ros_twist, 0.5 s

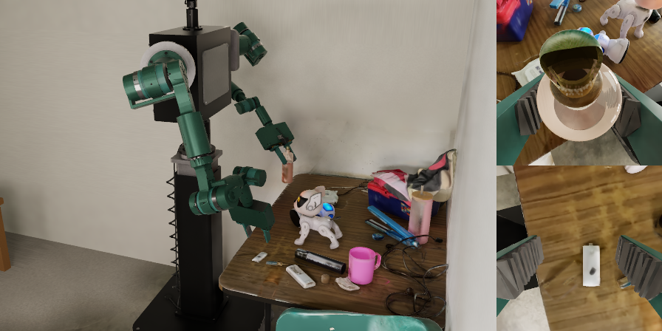R 241 -91 71, 11 40 -91, 97 -26 1, 69. L 239 377 197, 61 -36 -71, -52 -86 0, 48. Base. Camera 693 -1681 936, -28 90 -34, 96 29 0

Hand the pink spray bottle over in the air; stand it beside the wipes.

right_twist: {linear: {x: 0.009, y: -0.055, z: -0.070}, angular: {x: -0.31, y: 0.09, z: 0.00}}
right_gripper: {position: 0.068}
left_twist: {linear: {x: 0.006, y: 0.204, z: -0.066}, angular: {x: 0.01, y: 0.01, z: 0.60}}
left_gripper: {position: 0.035}
cmd_vel: {linear: {x: 0.000, y: 0.000}, angular: {z: 0.002}}
